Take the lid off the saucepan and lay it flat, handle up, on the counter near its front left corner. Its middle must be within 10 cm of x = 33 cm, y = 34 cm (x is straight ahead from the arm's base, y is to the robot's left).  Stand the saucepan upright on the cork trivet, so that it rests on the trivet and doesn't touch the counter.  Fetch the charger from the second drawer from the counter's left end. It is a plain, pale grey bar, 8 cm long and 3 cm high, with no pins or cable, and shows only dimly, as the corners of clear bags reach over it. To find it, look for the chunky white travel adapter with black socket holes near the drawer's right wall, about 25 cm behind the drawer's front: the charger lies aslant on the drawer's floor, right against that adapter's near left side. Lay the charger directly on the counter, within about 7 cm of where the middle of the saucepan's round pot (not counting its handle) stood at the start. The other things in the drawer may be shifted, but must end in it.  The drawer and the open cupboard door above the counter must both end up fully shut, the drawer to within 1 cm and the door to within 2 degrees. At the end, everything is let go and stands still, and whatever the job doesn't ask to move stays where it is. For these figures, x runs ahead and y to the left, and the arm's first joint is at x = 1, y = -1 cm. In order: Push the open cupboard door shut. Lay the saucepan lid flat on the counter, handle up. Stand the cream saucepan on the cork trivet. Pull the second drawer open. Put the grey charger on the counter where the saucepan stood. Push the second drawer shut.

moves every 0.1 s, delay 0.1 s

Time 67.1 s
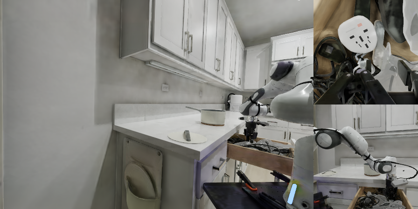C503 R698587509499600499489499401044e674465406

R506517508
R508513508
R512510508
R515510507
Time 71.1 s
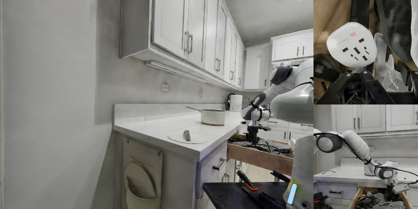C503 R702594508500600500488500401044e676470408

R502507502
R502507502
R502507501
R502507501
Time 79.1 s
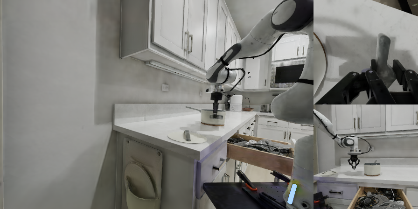C503 R598531470499600498455498411030e625425362

R427515500501508498490
R424514503501508499490
R422514506501508500490
R427517507500508500490
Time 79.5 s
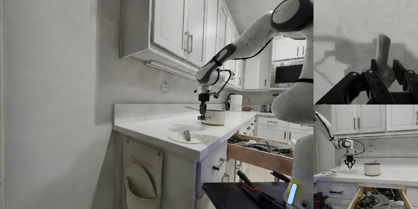C503 R575534468501600499449500414030e625427368

R433521508500507500490
R453530509500505501490
R471538509500504501490
R486536509500503501490
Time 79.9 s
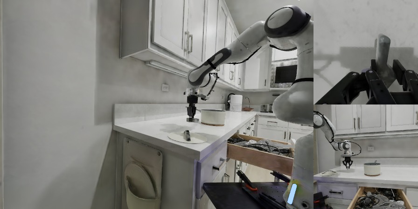C503 R560539468501600499446500416030e627430378

R494530508
R496520507
R497513506
R497508505503501499490
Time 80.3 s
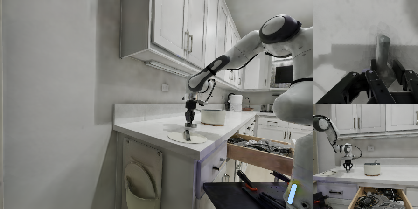C503 R558548469499600497445497417030e628433386

R497506505503501498490
R498504505503501498490
R498504504503501498490
R498503504503501499490
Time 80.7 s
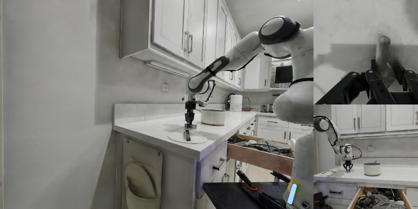C503 R558549469500600497445497417030e628433386

R498503505502501499490
R498503505
R498503503e496501500
R498503502e496500500
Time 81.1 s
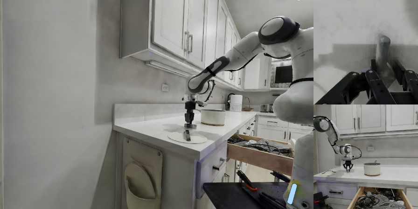C503 R558549470500600499444499417030e628433387

R499503500
R501503499
R502503498
R502503498
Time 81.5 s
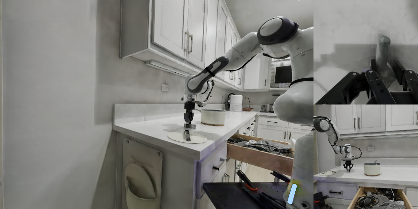C503 R557549470501600499444500417030e627433387

R502503498500501500523
R502503498500501500523
R502503498500500500523
R501502498500500500514
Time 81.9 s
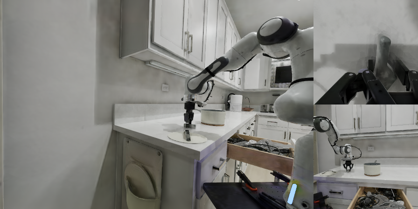C503 R558550470501600499444500417048e627434387

R501500498
R501498499
R501498499
R501497499
R501497499
R501498499
R501498499
R501498499
R501489499
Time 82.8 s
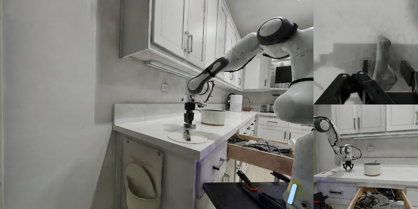C503 R558550470500600499444500417053e627433386

R500479499
R501463498
R501449497
R520449497499500501492
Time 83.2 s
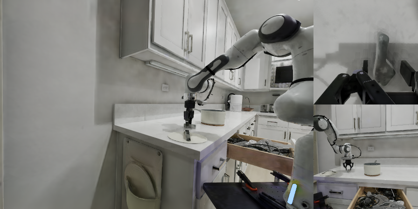C503 R557543471500600502442501418053e626431382

R537454498499502502492
R563470499501504504482
R582486498502506505487
R593496496503507506478
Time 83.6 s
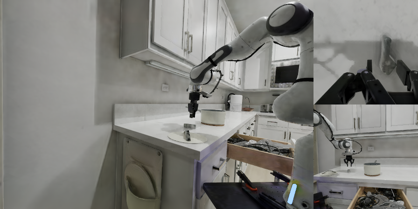C503 R570531472495600503438499421032e625427369

R596500497505508506488
R594502495506507507476
R590502493507507507486
R587504489506507507481
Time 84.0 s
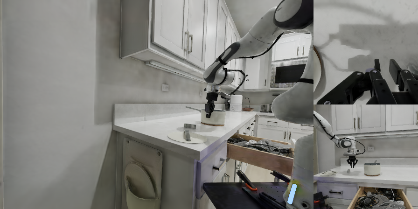C503 R595531472490599507432498427014e624425357

R585506486506506507491
R583509481505506508494
R582511478505505508500
R581513473505505508500e510500483
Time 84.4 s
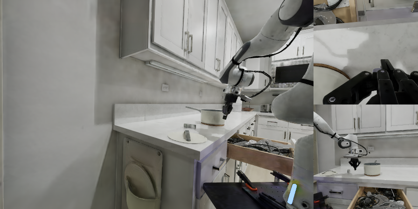C503 R626533467482597515425496434000e624425348

R580514471505504509500e512499487
R578514469505504509500
R575515470505504509500
R575515470504504509500
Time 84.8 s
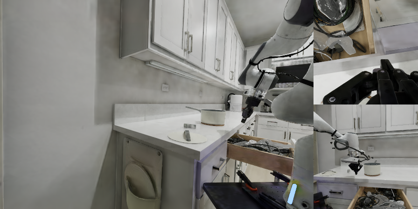C503 R649536458477595520421493439000e627424344

R576515471504504509500
R577515471503503510500
R577516471503503511500
R578517473503503512500
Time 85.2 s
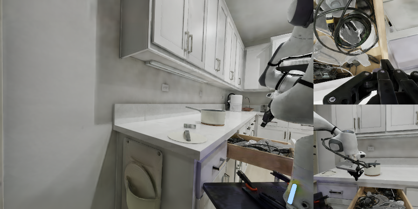C503 R676541445472592527417491445000e632424344

R580516476503503512500
R582516479503502512500
R583517480503502512500
R585518480503502512500
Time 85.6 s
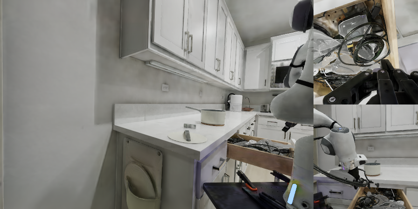C503 R700544435466588533414486450000e641425350

R586520480503502512500
R580525483503502511500
R573530486503502511500
R556541492503501510500
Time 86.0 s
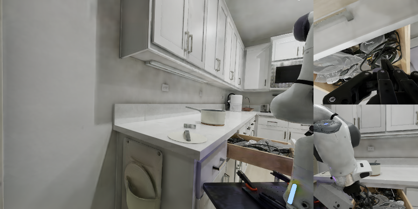C503 R722548426461584539413480456000e655428360

R543549497503500510500
R526558503502499509500e553537545
R515564507502499508500e548538543
R506564510502499507500
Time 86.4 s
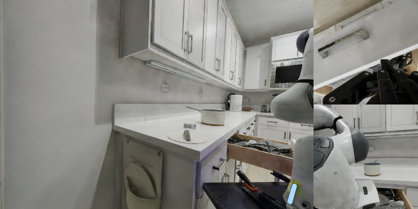C503 R731562423457580541412475459000e669436370

R501562512502498506500
R496548516502498504500
R492537521502498502500
R487523526
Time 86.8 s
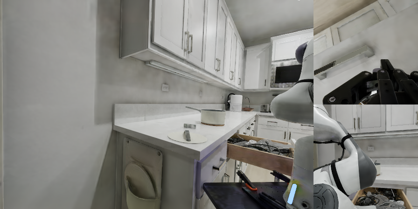C503 R729577426453578542414470459000e675442377

R483514529
R477508531
R470507532
R459506537
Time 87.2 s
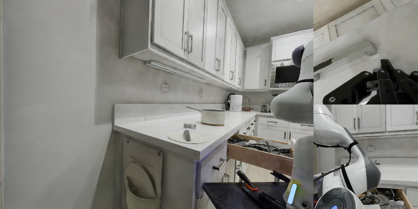C503 R723580434453578542415471457000e675443380

R500500500500500500500
R500500500
R503500497
R502500497
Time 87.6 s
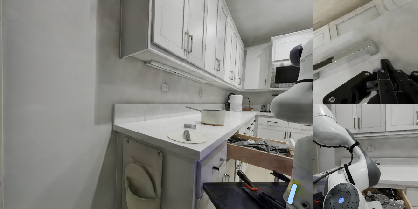C503 R723580435454579542414473457000e674443381

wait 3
R497501502
R494501505
R490501508
R487501511
R482501516
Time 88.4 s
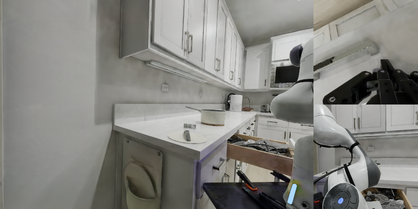C503 R722580436454578542414473457000e674443381

R477501520
R467500528
R458500536
R461500533
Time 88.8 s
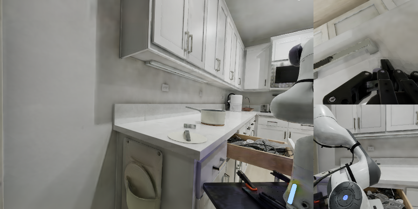C503 R720580438453578541414472456000e673442381

R457500537
R456501538
R459501535
R458501535
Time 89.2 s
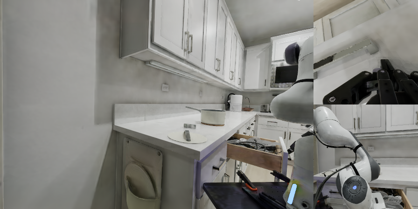C503 R708580449452578541415471456000e669441384

R458501536
R459501534
R458501535
R457501536
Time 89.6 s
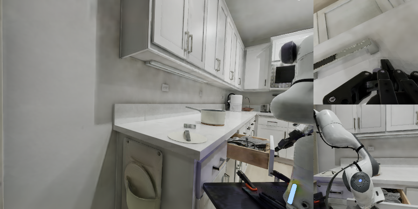C503 R698580458452578541415471456000e665440386

R458501535500502501500
R457501535
R457501536
R459501534
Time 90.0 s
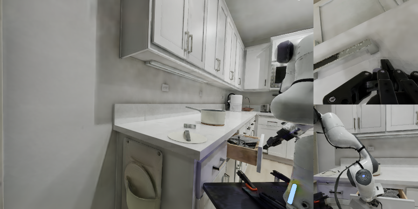C503 R688580467452578542415471456000e662440388

R458501535500502502500
R457502536
R458503535
R457504537
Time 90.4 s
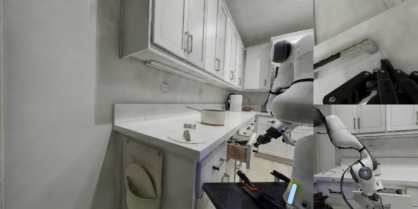C503 R679579475452577542415471457000e659440390

R457504539
R460505538
R462506537
R465506534
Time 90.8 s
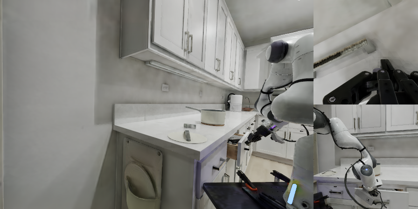C503 R668579484452577542415471457000e655441393

R472507530
R477507525
R482508522
R485508520
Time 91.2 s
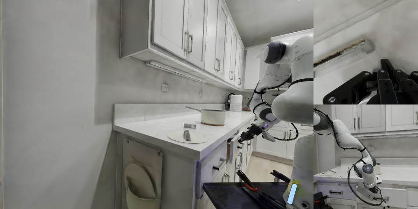C503 R661578490451577542415470456000e653442395

R487508519
R488508518
R488509518
R487509518
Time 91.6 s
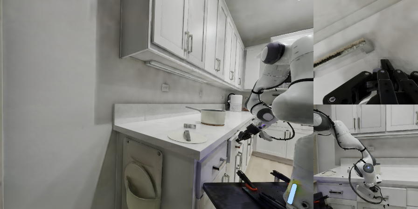C503 R658578492451577542415470456000e653442396

R487508519
R487508518
R489508516
R491508515
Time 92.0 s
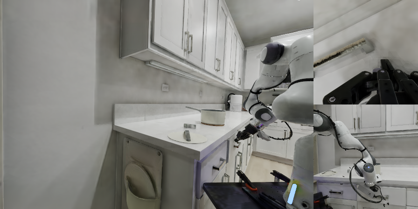C503 R657578494451577542415470456000e652442397

R493508513
R494508512
R495508511
R495508511
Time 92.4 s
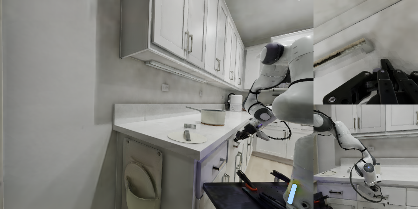C503 R656579494451577542415470457000e652443397

R495508511
R495507510
R495506509
R495505507
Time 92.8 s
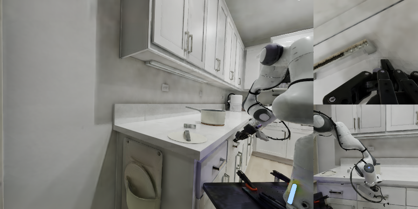C503 R656580495452577542415470457000e652443398

R495503506
R494501505
R494499505
R494499505
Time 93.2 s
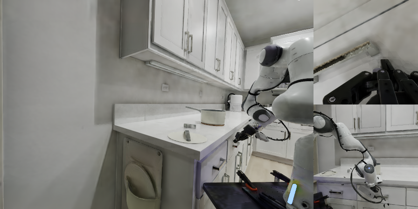C503 R657581496453577542414470458000e652444399

R494498504
R499498500
R504498496
R513497487501499502514
R522495479501499502507
R531483471501499502534
R538471464501499501526
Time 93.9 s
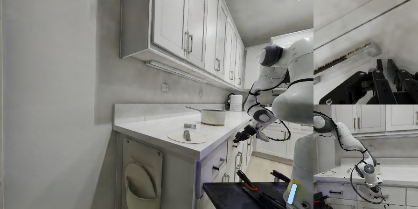C503 R659581495453577543414470459011e653443398

R538457459501498501540
R534448455501497500540
R526450455500497501540
R519456457499498501540
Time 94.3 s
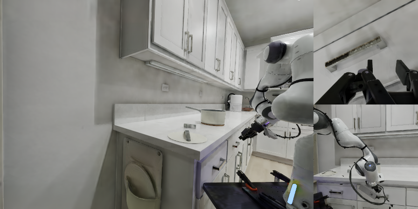C503 R668572492453576545414471458044e654440393

R512469461498498501538
R508480464498498501529
R504489468497498501519
R504495470497498501509
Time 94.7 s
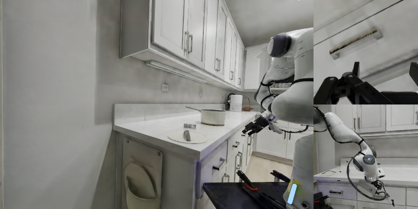C503 R672563488453576546414472458087e652436386

R504497472497498501500
R504497473498498501500
R504496473498498501500
R505496474498498501500
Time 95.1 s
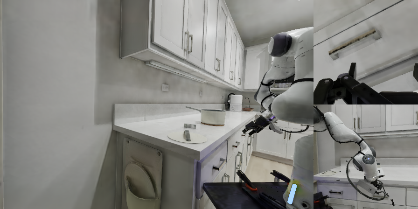C503 R671563487453576545414471458087e652435385

R504495477
R503495484
R500496492
R499499498
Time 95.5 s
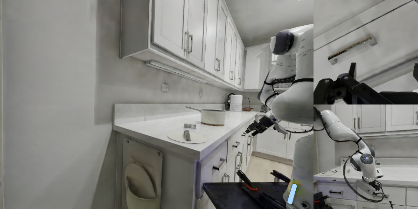C503 R673562481451576543415470458087e652434382

R499501501
R499502503
R500503503
R500503503
R500503503
R500503503
R500503503
R500502503
